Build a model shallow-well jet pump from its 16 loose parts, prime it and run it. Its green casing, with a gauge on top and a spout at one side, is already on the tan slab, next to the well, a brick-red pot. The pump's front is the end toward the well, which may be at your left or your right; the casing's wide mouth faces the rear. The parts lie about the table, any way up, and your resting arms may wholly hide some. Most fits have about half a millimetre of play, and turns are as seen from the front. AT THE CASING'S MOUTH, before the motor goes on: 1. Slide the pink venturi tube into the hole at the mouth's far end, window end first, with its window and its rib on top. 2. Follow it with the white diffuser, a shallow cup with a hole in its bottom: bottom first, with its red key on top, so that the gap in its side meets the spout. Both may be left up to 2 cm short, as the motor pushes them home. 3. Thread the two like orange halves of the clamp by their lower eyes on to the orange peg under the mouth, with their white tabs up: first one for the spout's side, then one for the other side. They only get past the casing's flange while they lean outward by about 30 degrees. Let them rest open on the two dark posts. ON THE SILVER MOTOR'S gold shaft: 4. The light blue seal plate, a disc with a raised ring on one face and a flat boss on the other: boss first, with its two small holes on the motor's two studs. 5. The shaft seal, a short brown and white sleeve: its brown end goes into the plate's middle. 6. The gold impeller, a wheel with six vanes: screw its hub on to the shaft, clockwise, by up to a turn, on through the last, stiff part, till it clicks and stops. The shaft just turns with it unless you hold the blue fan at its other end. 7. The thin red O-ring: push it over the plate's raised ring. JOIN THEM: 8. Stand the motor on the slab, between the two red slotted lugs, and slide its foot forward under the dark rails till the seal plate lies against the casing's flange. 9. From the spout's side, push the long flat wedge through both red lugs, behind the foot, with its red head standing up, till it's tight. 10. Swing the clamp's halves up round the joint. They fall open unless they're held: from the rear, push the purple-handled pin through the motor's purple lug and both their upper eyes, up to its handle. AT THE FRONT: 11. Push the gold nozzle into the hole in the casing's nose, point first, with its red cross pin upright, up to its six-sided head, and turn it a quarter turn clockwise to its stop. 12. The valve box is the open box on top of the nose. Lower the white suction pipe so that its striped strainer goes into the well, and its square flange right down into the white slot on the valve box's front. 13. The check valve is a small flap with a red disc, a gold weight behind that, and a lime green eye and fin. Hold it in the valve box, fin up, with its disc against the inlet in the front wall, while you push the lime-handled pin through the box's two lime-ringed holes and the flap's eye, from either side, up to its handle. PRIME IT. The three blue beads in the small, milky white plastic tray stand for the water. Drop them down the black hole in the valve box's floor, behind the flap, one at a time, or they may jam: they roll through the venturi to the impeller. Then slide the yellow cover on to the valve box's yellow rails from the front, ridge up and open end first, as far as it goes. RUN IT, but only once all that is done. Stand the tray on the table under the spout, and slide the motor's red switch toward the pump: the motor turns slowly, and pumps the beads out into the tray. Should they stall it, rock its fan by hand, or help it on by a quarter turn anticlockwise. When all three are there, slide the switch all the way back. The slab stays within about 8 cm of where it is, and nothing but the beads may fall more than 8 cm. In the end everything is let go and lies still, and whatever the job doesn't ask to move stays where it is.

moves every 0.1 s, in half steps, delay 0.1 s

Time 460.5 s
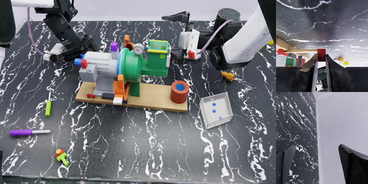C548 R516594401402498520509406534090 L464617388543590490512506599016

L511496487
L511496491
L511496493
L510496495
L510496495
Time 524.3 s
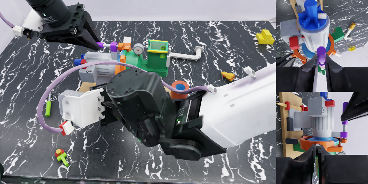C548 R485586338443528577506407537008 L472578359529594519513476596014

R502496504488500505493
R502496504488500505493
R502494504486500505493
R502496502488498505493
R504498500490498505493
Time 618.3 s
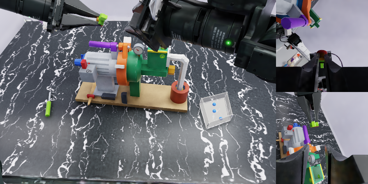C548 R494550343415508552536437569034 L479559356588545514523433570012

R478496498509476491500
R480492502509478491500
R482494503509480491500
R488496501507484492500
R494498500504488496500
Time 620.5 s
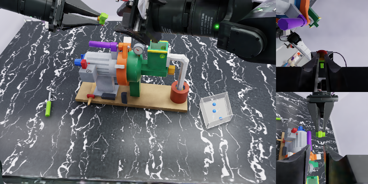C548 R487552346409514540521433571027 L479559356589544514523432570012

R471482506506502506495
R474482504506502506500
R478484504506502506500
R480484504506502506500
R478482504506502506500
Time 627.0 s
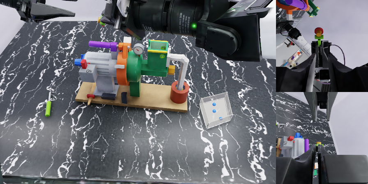C548 R481550348409510541523432569006 L468550354589544514522432570026

L500500504
L500500504
L500498504
hold
R521496508490502495495 L486526497507502513500
R541496513479502490495 L473552488512502523500
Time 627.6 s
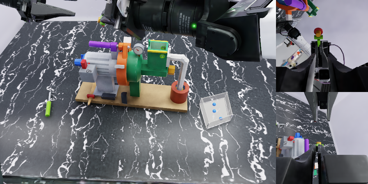C548 R481551347409511541523432570006 L468550354589544515522431569026

R549494516475502488495 L467566483514502529500
R557480517467504485495 L458588475515502539500
R553468512463502485495 L455602462516504549500
R554470506457500481495 L451602456522506556500
R558480503452500478495 L449598454525506560500
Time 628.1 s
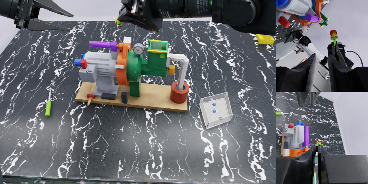C548 R490551352412525541520442579006 L462560353583554518532429563026

R558496499448500476495 L449594456527506560500
R554514496442500473495 L449594462529506562500
R550532498438500469495 L446592468529506562500
R550540496436500469495 L446590474531506565500
R549540492436500469495 L446588476531506565500
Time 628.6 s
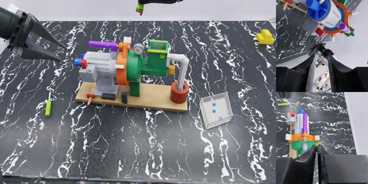C548 R500545355418544536518461590006 L455574346565572525554433551026

R549538486438500471495 L446586478531506565500
R546542482438500471495 L447584480531506565505
R542550479438498473495 L445582484531504565505
R532554476450496478495 L445580488531504565500
R522554476463496485495 L442576491531504563500
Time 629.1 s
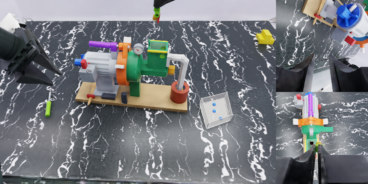C548 R508550357428567519518490598006 L448588340540584536576447537030

R514544475477496490495 L440572497533502565500
R506532480486494497495 L440570499533502565500
R503534486488494499495 L442568503533500565500
R501534488492494499495 L441564507535500563500
R499518492496494502495 L441558513533498561500
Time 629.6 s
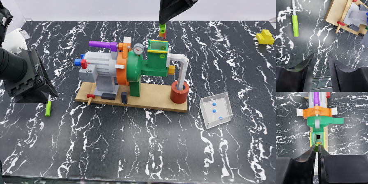C548 R510557354432572513518499598006 L444599337520586546590465527030

R496504496500494504495 L445550516532496557500
R496492498502494506495 L448538520530494551500
R496490498502494506495 L454530522527494544500
R496490496502494504495 L458522523525494538500
R496492496502496504495 L462516523523494534500
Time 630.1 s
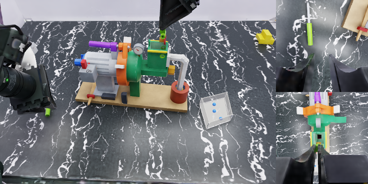C548 R510560354432573511517501599006 L439608337502583556597484520030

R498492496 L466516521520494530500
R500492498 L467518517518494529500
R500494498 L469520516516494529500
R502494498 L469520512514494527500
R502496498 L471514508510494523500
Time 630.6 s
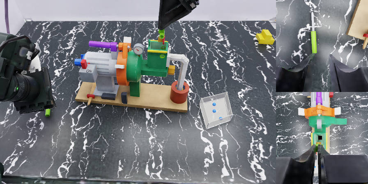C548 R510559353431571510515501599006 L437611340494577563598493518030

R502496498 L473508506511492519500
L476504504509492517500
L476508500507494515500
R500504502 L476510498505492514500
R500506502 L476508496503494512500
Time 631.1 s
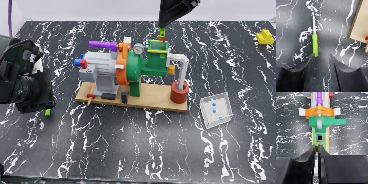C548 R510558353430571511515500599006 L436612340490575565598496519030

R500504502 L482500501503494510500
R500504502 L488496503504496506500
R500504502 L492496503
R500504502
R500504502
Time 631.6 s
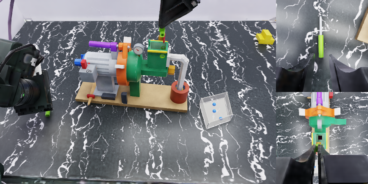C548 R510558353430571511515500599006 L434612341485574566598501521030

R500504502
R500504502
R500504500 L498506504
L495514512
R500504502 L495520518498498500500
R500504502 L496524520
L500524520
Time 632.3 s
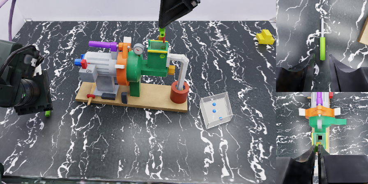C548 R510558353430571511515500599006 L433614342484574565598502522030

L500518520
L500516520
L503514518500502494500
L505516518500504494500
L505516516498504494500
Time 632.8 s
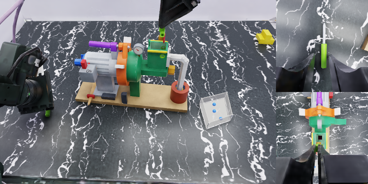C548 R510558353430571511515500599006 L431617345483573566597503523030

L507514513498504494500
L507510509498504494500
L510506505498504494500
L508506503
L508506501
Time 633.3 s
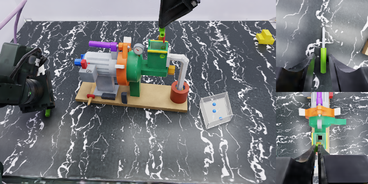C548 R510558353430571511515500599006 L431618347483573566597502522030

L506508498
L506506498
L504504500
hold
hold
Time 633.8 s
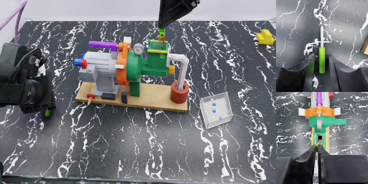C548 R510558353430571511515500599006 L432619346486574565598500521030

hold
hold
hold
hold
L500498502502498502470
L500498502502498502470
